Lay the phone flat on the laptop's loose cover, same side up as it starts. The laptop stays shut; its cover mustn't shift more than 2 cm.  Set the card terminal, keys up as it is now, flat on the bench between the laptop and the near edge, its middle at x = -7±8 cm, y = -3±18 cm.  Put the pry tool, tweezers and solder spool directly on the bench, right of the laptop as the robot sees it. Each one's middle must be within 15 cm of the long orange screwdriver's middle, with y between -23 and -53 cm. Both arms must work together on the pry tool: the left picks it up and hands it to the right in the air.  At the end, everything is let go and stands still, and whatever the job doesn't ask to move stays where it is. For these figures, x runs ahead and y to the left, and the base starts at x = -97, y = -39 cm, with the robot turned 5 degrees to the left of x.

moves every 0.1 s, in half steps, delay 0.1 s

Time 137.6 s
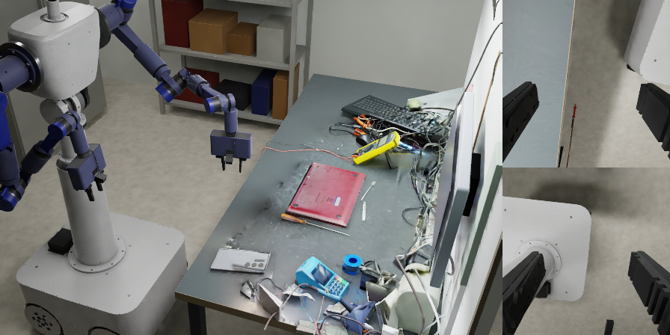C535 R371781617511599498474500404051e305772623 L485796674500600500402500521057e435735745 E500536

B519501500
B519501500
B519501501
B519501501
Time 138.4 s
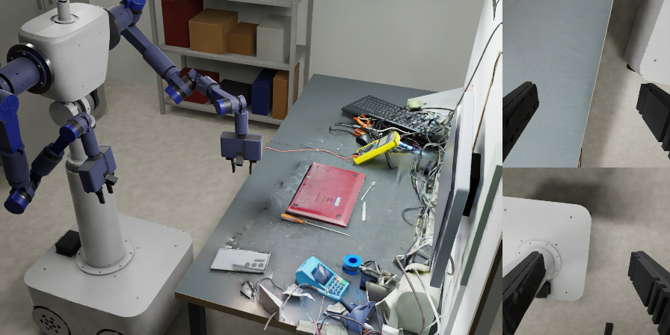C535 R381781613511599498474500403051e314772620 L494796671500600500402500521057e445735741 E500536

B519501500
B519501500
B519501500
B519501500
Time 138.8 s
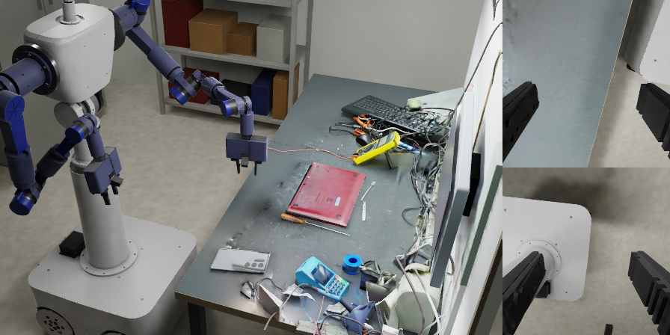C535 R385781611511599498474500403051e319772618 L499796669500600500402500521057e449735740 E500536

B519501500
B519501500
B519501501
B519502500
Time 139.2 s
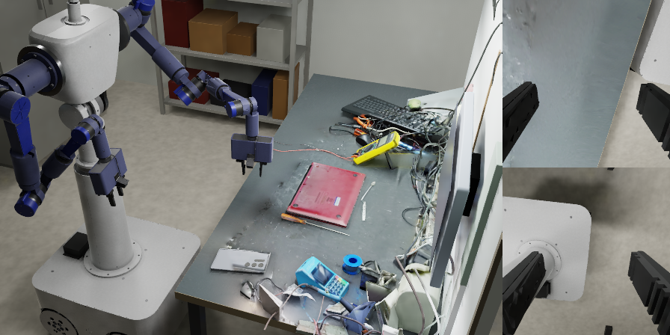C535 R390781610511599498474500403051e324772616 L504796667500600500402500521057e454735738 E500536

B519502500
B519502500
B519501500
B519501500
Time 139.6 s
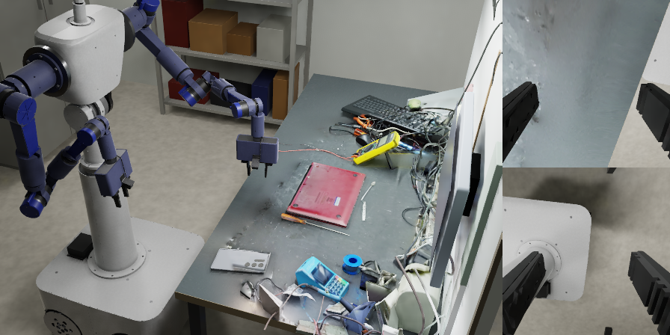C535 R395781608511599498474500403051e328772615 L509796666500600500402500521057e459735736 E500536

B519501500
B519501500
B519501501
B519501500
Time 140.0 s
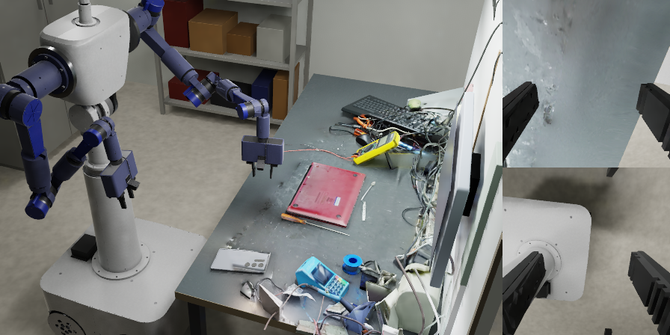C535 R399781606511599498474500403051e333772613 L513796664500600500402500521057e463735734 E500536

B519501500
B519502500
B518502500
B518502500
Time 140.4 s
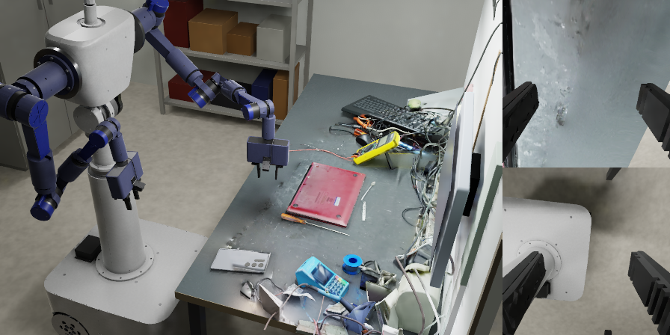C535 R404781604511599498474500403051e338772611 L518796662500600500402500521057e468735733 E500536

B518501500
B519501500
B519501500
B519501500
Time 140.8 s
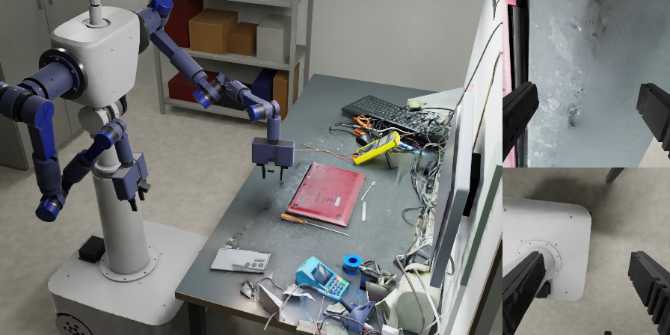C535 R409781603511599498474500403051e342772610 L523796660500600500402500521057e473735731 E500536

B519501500
B519501501
B519501501
B519501500
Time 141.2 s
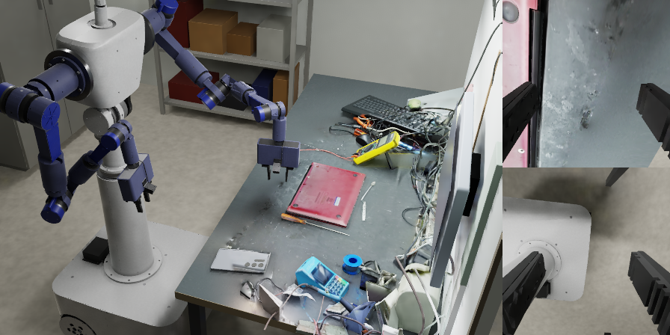C535 R414781601511599498474500403051e347772608 L527796659500600500402500521057e477735729 E500536

B519502500
B519502500
B519502500
B519501500
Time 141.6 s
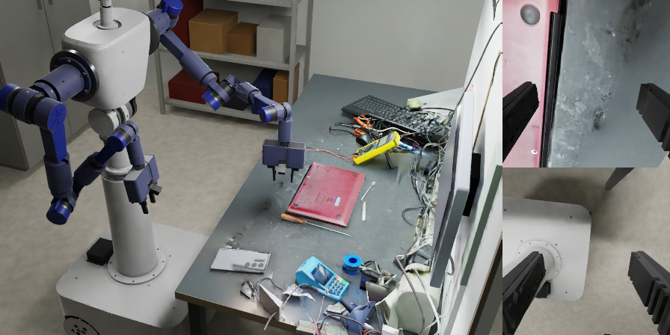C535 R418781600511599498474500403051e351772606 L531796657500600500402500521057e482735728 E500536

B519501500
B519501500
B519501500
B519501500
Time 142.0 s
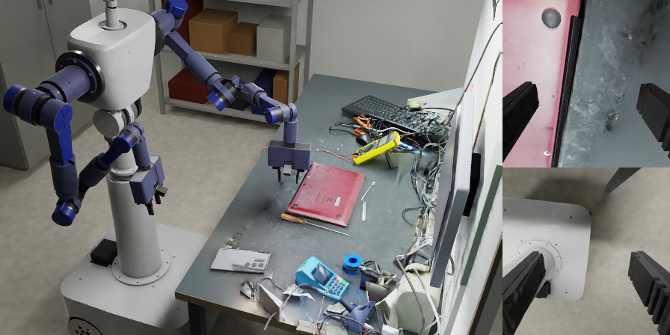C535 R423781598511599498474500403051e357772604 L537796655500600500402500521057e487735726 E500536

B519501500
B519501500
B519502501
B519502501
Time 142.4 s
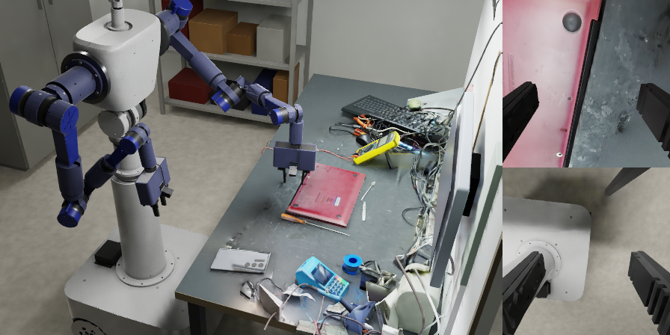C535 R428781596511599498474500403051e361772603 L542796654500600500402500521057e492735724 E500536

B519502500
B519501500
B519501500
B519501500
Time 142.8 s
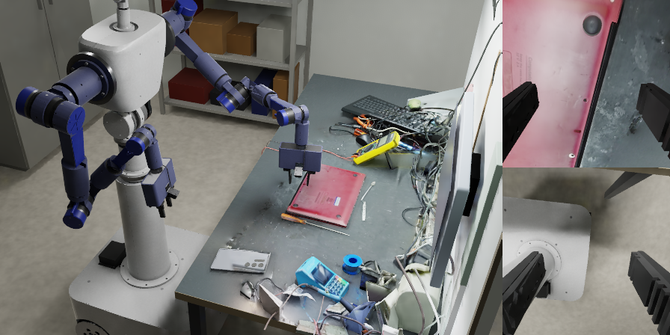C535 R433781594511599498474500403051e366772601 L546796652500600500402500521057e496735723 E500536

B519501500
B519501500
B519501500
B519501500
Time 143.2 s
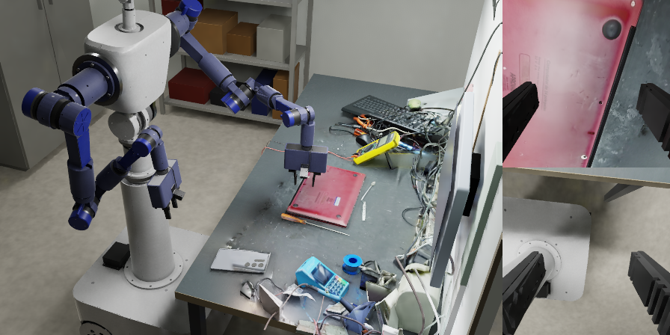C535 R437781593511599498474500403051e371772599 L551796650500600500402500521057e501735721 E500536

B519501500
B519502500
B519502500
B519502501
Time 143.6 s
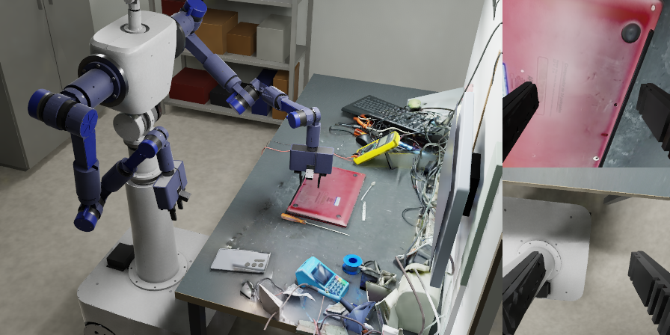C535 R442781591511599498474500403051e376772598 L556796649500600500402500521057e506735719 E500536

B519501500
B519501500
B519501500
B519501500
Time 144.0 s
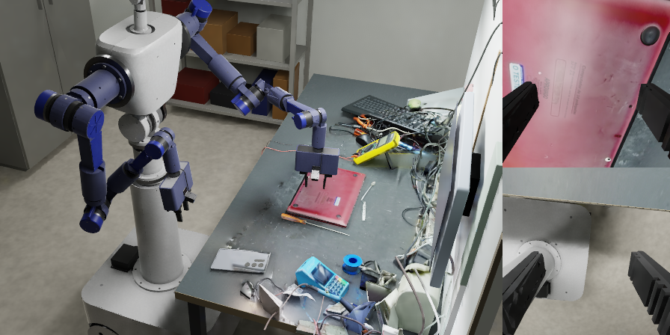C535 R447781589511599498474500403051e380772596 L561796647500600500402500521057e511735717 E500536

B519501500
B519501500
B519501500
B519502500
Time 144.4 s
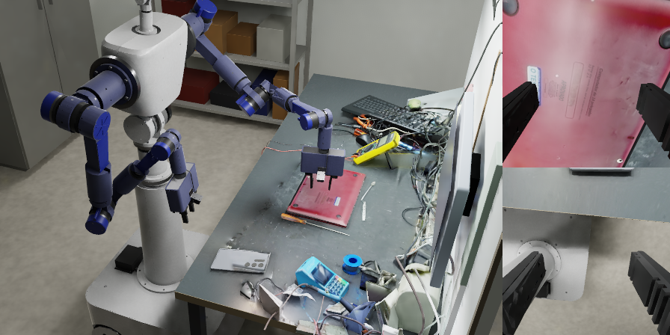C535 R451781588511599498474500403051e384772594 L565796645500600500402500521057e515735716 E500536

B519502501
B519502500
B519501500
B519501500
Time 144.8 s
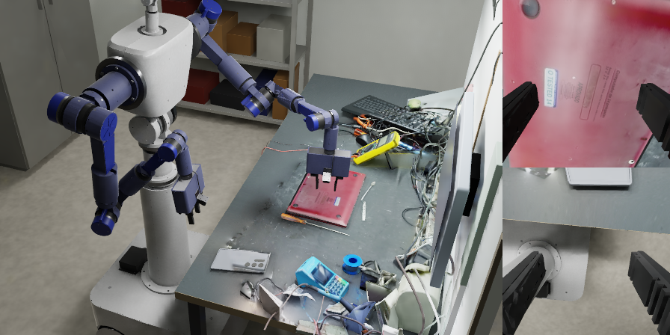C535 R456781586511599498474500403051e390772592 L570796644500600500402500521057e520735714 E500536

B519501500
B519501500
B519501500
B519501501
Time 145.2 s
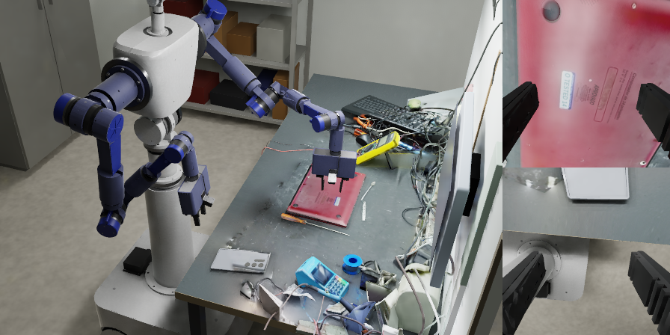C535 R461781584511599498474500403051e395772591 L575796642500600500402500521057e525735712 E500536

B519501501
B519501500
B519502500
B518502500
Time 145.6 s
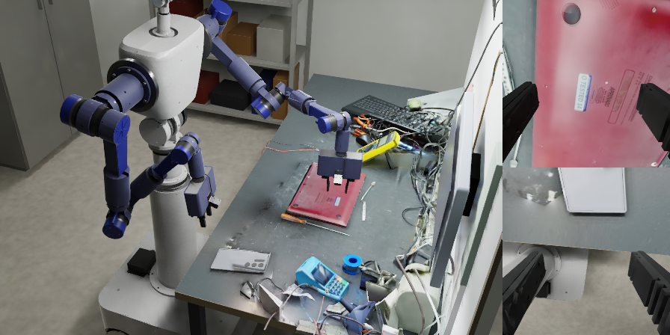C535 R466781582511599498474500403051e399772589 L579796640500600500402500521057e529735711 E500536

B518502500
B519501500
B519501500
B519501500
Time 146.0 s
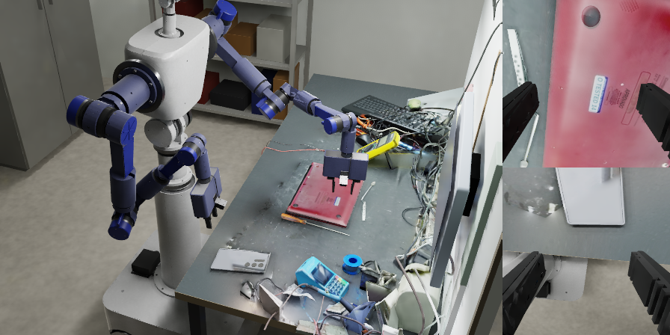C535 R470781581511599498474500403051e404772587 L584796639500600500402500521057e534735709 E500536

B519501500
B519501500
B519501500
B519501500
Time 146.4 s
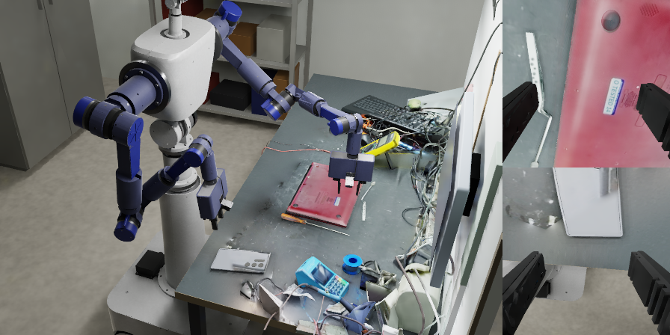C535 R475781579511599498474500403051e409772586 L589796637500600500402500521057e539735707 E500536

B519502500
B519502500
B519502500
B519501500
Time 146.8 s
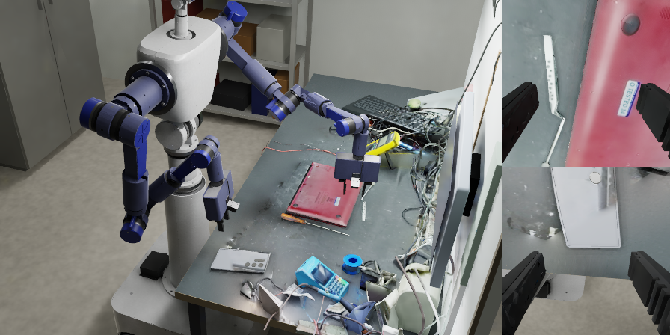C535 R480781577511599498474500403051e413772584 L594796635500600500402500521057e544735706 E500536

B519501501
B519501500
B519501500
B519501500
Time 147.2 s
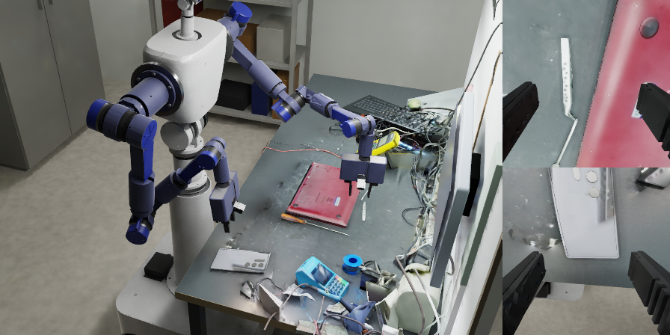C535 R485781576511599498474500403051e418772582 L598796633500600500402500521057e548735704 E500536

B519501500
B519501501
B519501500
B519502500
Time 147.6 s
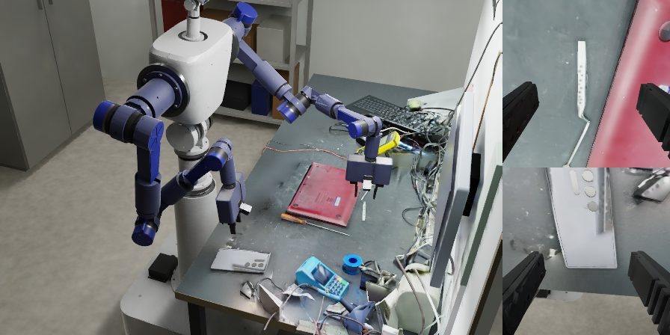C535 R489781574511599498474500403051e423772580 L603796632500600500402500521057e553735702 E500536

B514501500
B509501500
hold
hold
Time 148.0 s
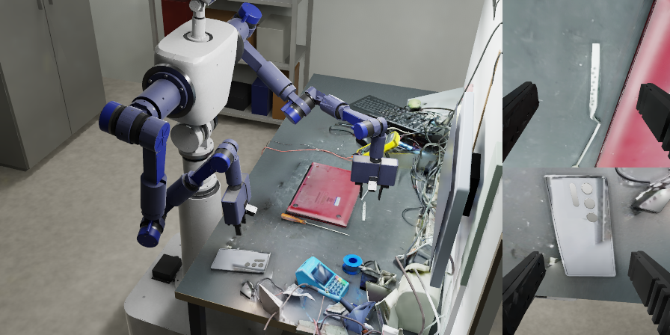C535 R493781573511599498474500403051e427772579 L607796630500600500402500521057e557735701 E500537

hold
E500613
E500613
E500570
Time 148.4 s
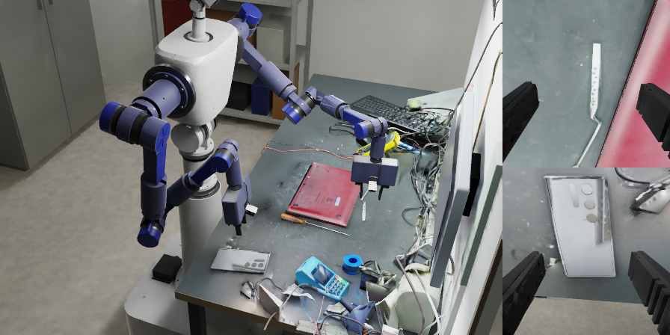C535 R493781573511599498474500403051e427772579 L607796630500600500402500521057e557735701 E500546

E500518
hold
hold
R511510500 L498512507498500501473
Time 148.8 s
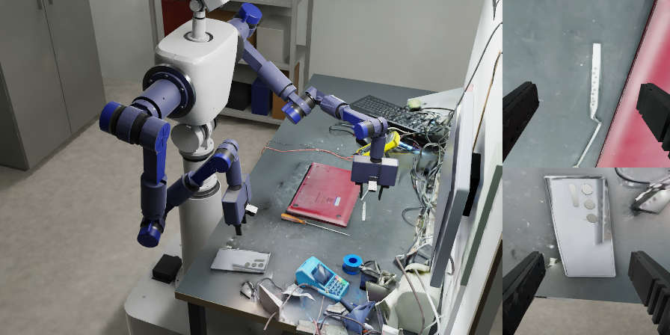C535 R493781573511599498474500403051e427772579 L607796630500600500402500521057e557736701 E500558

R521522498 L497524514498500501473
R537542496 L496546527500500500485
R552560495499502498500e489494528 L492562535
R563574497e495494530 L492564535
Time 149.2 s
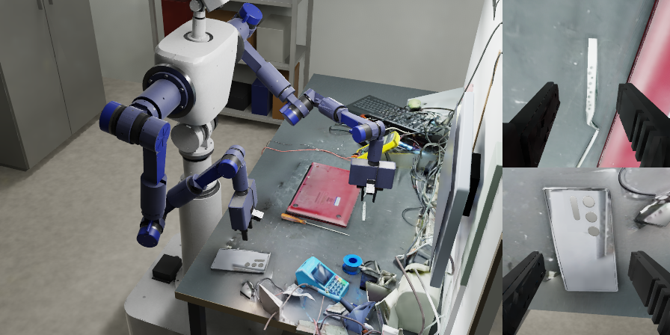C535 R500787572512599497474500403051e427772580 L606803633500600499402500521032e555739704 E500558

R569584496501502497500 L493560533
R566576493 L497548519
R558566494499500498500 L498538507
R543546496 L501518502
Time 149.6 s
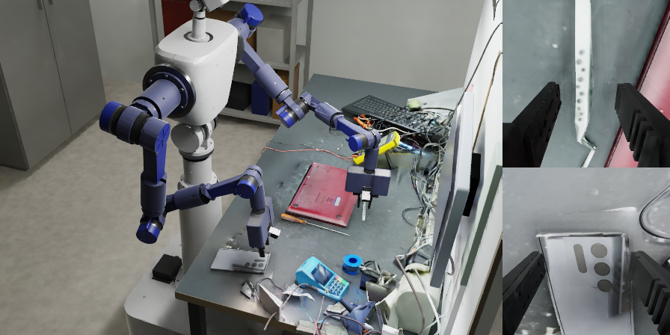C535 R513804571513599497474500404051e427771583 L605814639500600499402500520031e553745709 E500558

R527532498 L500504500
R514514499
R504504500
hold
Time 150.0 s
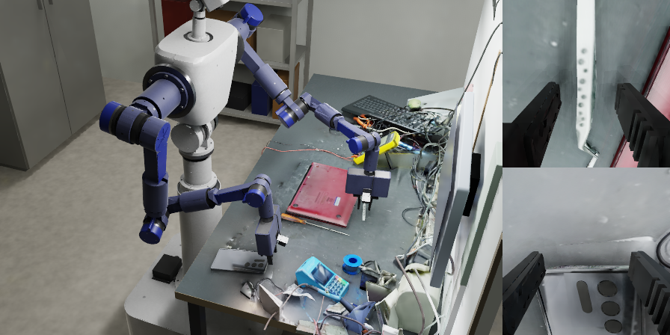C535 R518810570513599497474500403051e429771582 L605816639500600500402500520031e552745709 E500558

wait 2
R500516500 L501510502
R503534501499502498500 L503520503
R501540502 L503522503
R498538501 L501516502
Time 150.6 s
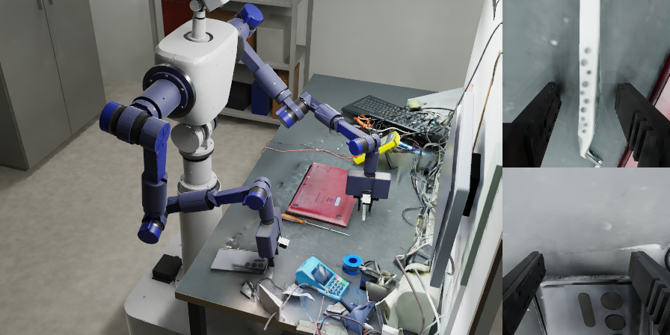C535 R519813570514599496473500404051e428771582 L606818639500600499402500520031e552745709 E500558

R490520502 L498508501500500500469
R481506505 L500502500500500500469
R468500511 L500500500500500500482
R457500510 L500500500500500500487
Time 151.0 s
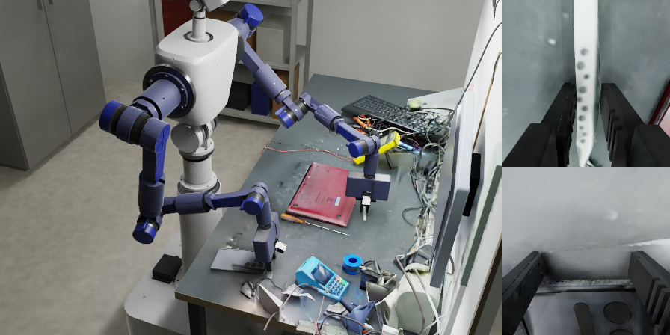C535 R517817571514599496473500404051e424771583 L606819639500600500402500520014e552745709 E500558

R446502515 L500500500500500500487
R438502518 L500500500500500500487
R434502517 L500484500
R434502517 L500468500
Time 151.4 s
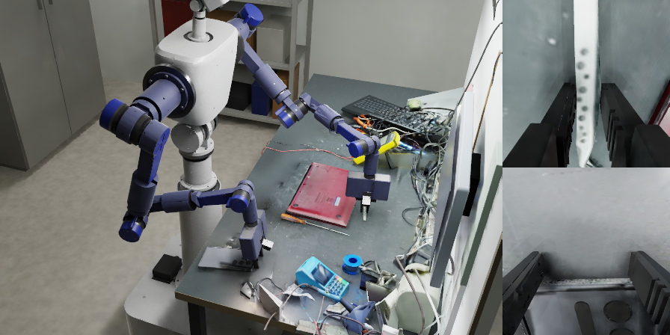C535 R505817574515599496473500404051e412770584 L606819640500600500402500521014e552745709 E500558

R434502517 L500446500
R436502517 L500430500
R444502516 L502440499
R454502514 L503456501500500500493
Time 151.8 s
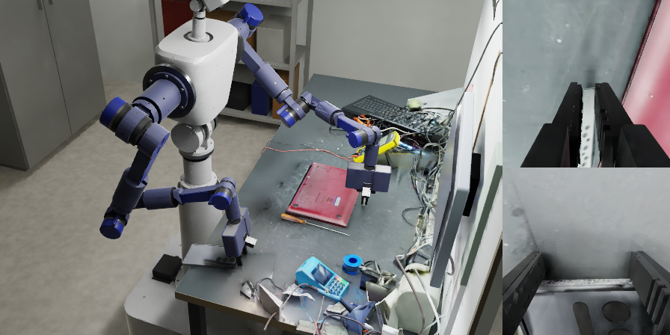C535 R494817577515599496473500404051e399768584 L605810639500600500402500522007e553744709 E500558

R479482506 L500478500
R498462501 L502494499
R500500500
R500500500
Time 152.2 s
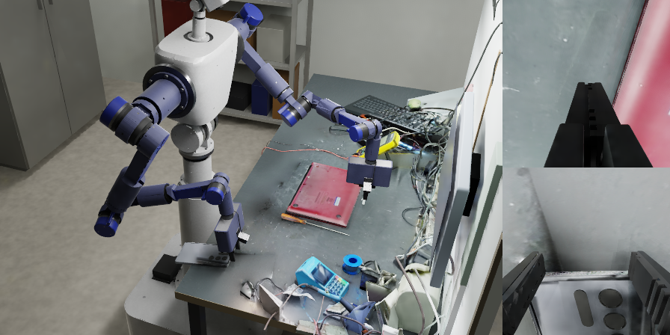C535 R488814578514599496472500404051e395766585 L605804639500600500402500522000e554743709 E500558

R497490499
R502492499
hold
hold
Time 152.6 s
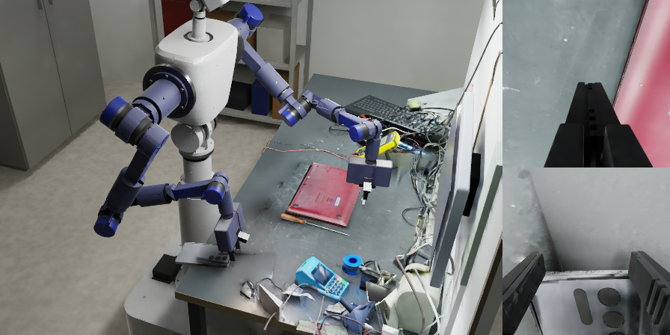C535 R488813578514599496472500404051e394766585 L605804639500600500402500522000e554743709 E500558

R502498499 L501498514500502500530
R502496499 L504496526500506500530
R477456502500500500505 L510494548500510500521
R451418506500500500505 L511492562500512500500
R436410512 L510496554500508500500
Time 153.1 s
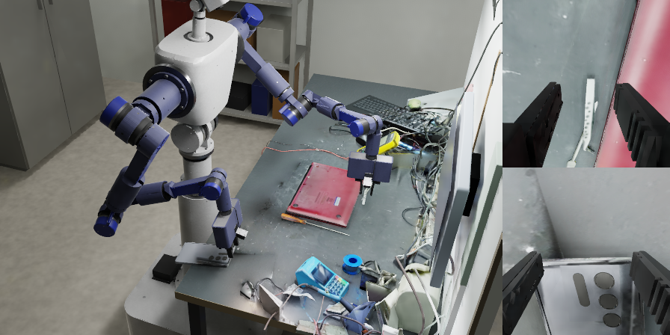C535 R485807578514599496472500404054e394766584 L607802646500600500404500527030e555745714 E500558

R428414513 L506498538500506500500
R443438509e503524392 L503498518
R462460506e576556260 L500500506
R484480493496494500500
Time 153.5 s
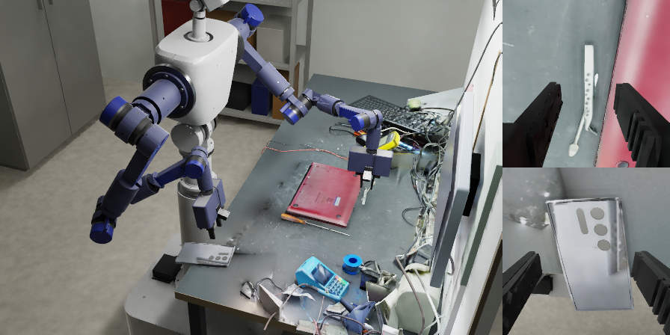C535 R472791582514599497470502405055e390767575 L608802652500600500405500531030e556747720 E500558

R498496490496494500500
hold
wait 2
L500520496
L499540492
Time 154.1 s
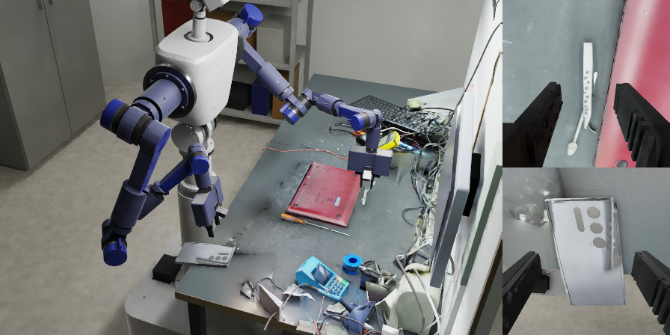C535 R471789581515599496473500404055e398770556 L608802653500600500405500530030e555747721 E500558

L496558491500498500500
L498568488
L497558493
L497544497
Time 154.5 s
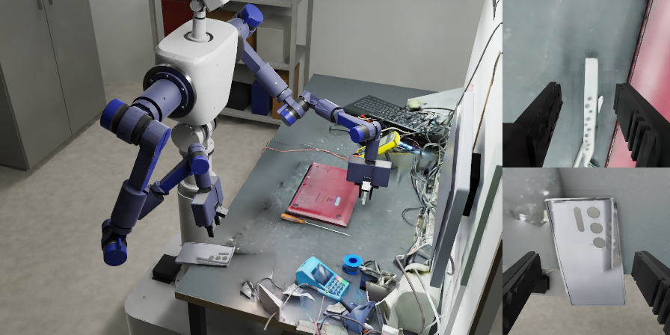C535 R471789581515599496473500404055e398770556 L608814651500600499404500529030e553749720 E500558

L500530500
L500520500
L500508500
hold
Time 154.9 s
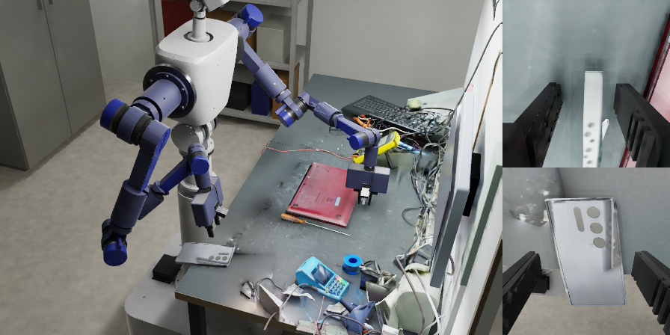C535 R471789581515599496473500404055e398770556 L608819651500600499404500529030e552750719 E500558

hold
hold
L500502500500500500470
L499500498500500500470
L500498500500500500483
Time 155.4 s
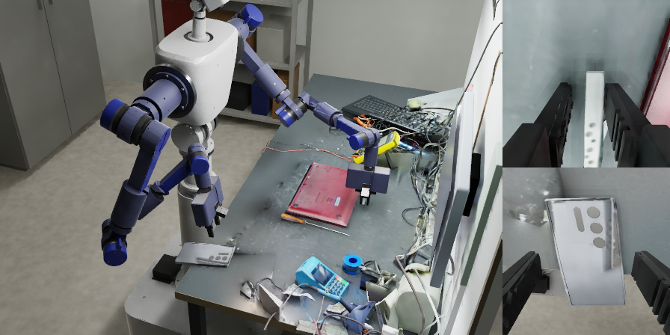C535 R471789581515599496473500404055e398770556 L608819651500600499404500529014e552750719 E500558

L496504501503500501492
L498500501503500501492
L500498500500500500492
hold
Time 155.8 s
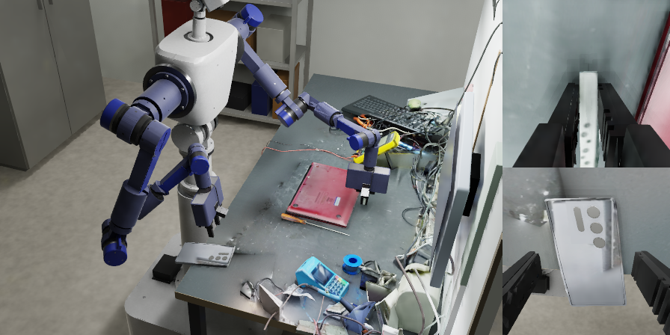C535 R471789581515599496473500404055e398770556 L608819651500600500404500529010e552749719 E500558

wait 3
L500486500
L500472500
L502450499
L502432499
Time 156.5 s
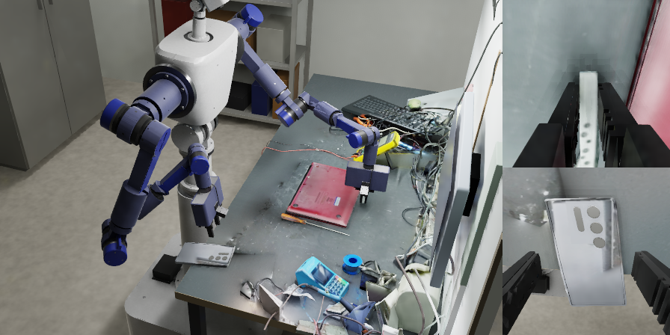C535 R471789581515599496473500404055e398770556 L607817651500600500405500530010e552749719 E500558

L501438497
L502450499
L500474500
L500492500
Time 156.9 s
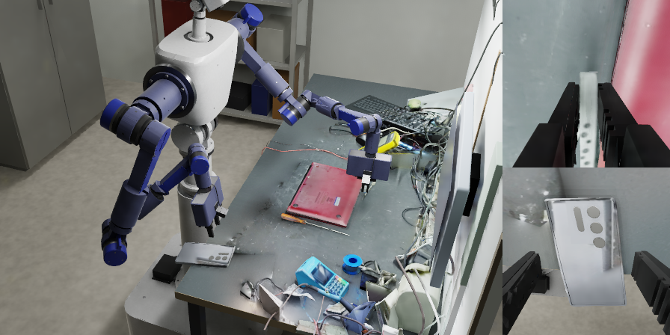C535 R471789581515599496473500404055e398770556 L607804651500600500405500530010e555747719 E500558

hold
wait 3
R492502501495492498495 L484500487
R484504502487484494495 L469500476
R469508503474470489500 L441502452500504500492
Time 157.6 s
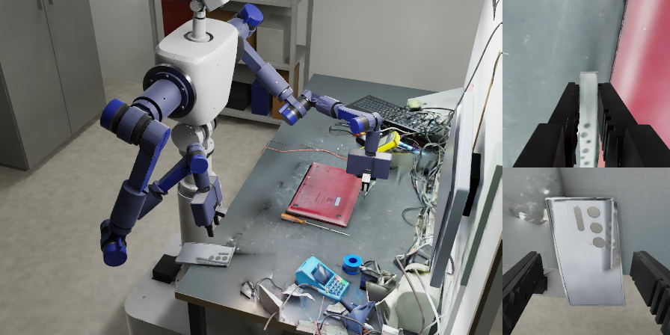C535 R471789581516599495474499403054e398770555 L607803651500600500404500529010e555747719 E500558

R458512503466460483500 L417502436
R448514505460452481500 L399502421500506500492
R445514506455448479500 L393502417500508500492
R443514509455446479500 L390502414498508501492
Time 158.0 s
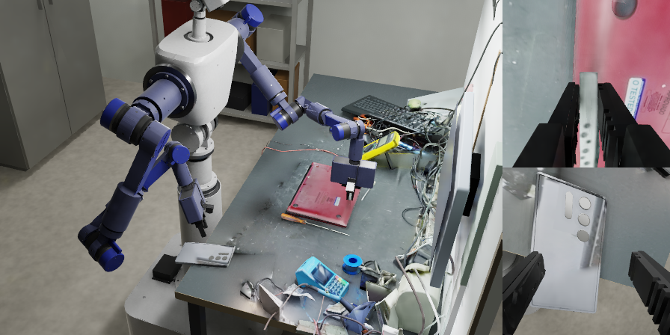C535 R462792582534591476504473404052e387764542 L588803636500600500405500532010e546750710 E500558

R443514509455446479500e472466434 L392502415500506500492
R443514509455446479500e481470439 L392500415500506500492
R445514508455446479500 L390500416500506500492
R443514509455446479500 L390502416500506500492
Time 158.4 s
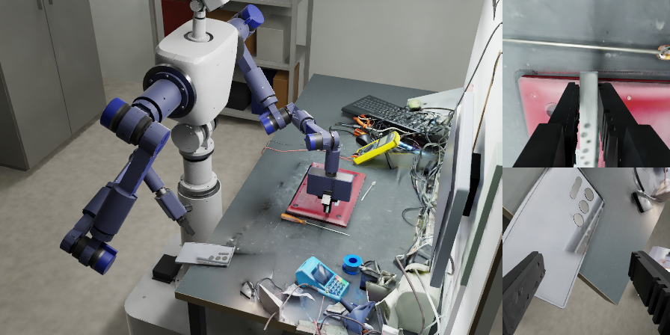C535 R451795584559573466531440426052e381757529 L565804618500600500407500536010e535750698 E500558

R443514509455446479500 L390500414500508500492
R450516509455448479500 L393504417498508501492
R454520509455448479500 L398508419498506501492e461464442
R464532507458454474500 L426532441e476470460
